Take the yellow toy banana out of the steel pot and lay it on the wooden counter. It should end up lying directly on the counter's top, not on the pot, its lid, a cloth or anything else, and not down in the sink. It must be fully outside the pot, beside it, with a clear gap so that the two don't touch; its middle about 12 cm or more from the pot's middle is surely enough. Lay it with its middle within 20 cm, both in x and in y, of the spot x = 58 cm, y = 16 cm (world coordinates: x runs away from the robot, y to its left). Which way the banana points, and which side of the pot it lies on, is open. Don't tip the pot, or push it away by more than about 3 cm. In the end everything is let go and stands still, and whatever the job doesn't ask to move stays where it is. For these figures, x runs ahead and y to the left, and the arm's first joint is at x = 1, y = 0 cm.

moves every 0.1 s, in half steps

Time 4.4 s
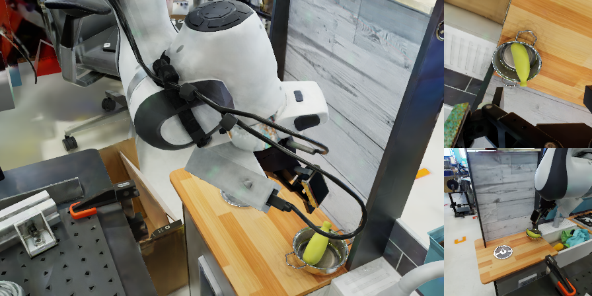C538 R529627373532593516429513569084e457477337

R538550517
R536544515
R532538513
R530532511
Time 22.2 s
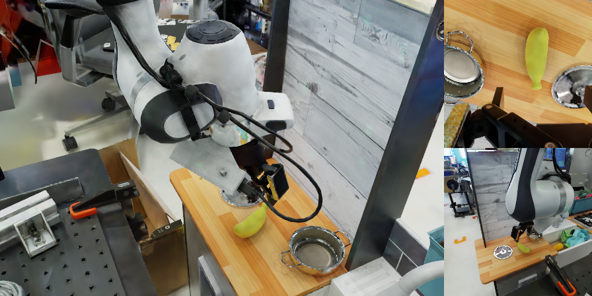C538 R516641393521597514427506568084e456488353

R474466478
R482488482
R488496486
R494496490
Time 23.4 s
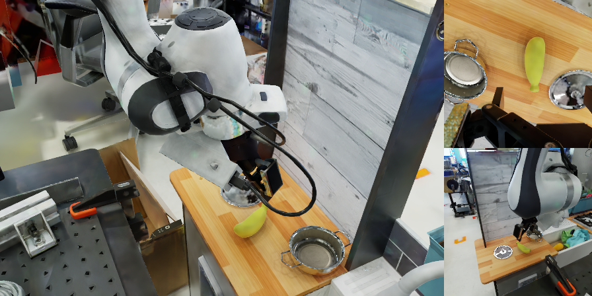C538 R514638390520597512427507568084e453483352

hold
hold
hold
hold
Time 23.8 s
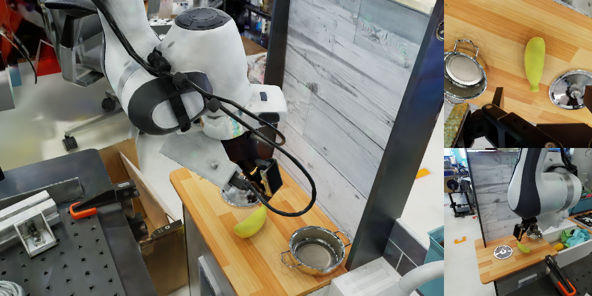C538 R514638390520597512427507568084e453483352

hold
hold
hold
hold
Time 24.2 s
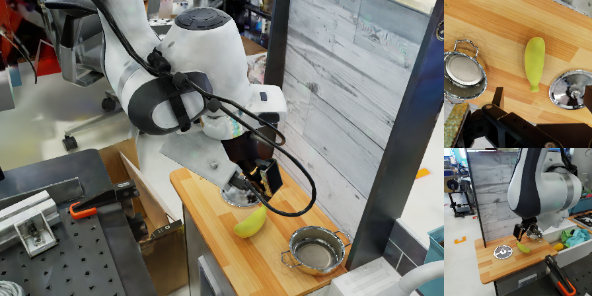C538 R514638390520597512427507568084e453483352

done
